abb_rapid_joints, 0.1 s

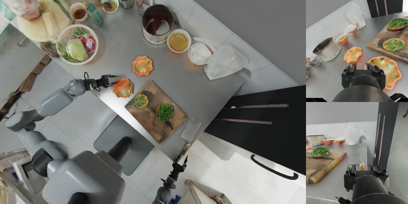R joints 64 -49 -140 102 39 24 -5, 361 -395 59, 95 14 -27, 14 -99 1, 50. L joints 84 -29 -36 -104 -16 11 27, 481 349 127, 73 -38 -57, -65 -64 -41, 39. Camera 472 6 1230, 4 3 -100, 64 -77 0
T_ROB_R: MoveAbsJ [64.1,-48.9,-140.3,101.7,39.3,23.9,-4.7], vmax, fine, tool0;
T_ROB_R: g_MoveTo 50.2;
T_ROB_L: MoveAbsJ [83.8,-29.5,-36.4,-104.2,-15.9,10.7,26.8], vmax, fine, tool0;
T_ROB_L: g_MoveTo 39.0;

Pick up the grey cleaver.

T_ROB_R: g_MoveTo 50.0;
T_ROB_L: MoveAbsJ [78.3,-27.6,-31.1,-100.7,-11.8,6.9,28.2], vmax, fine, tool0;
T_ROB_L: g_MoveTo 38.0;
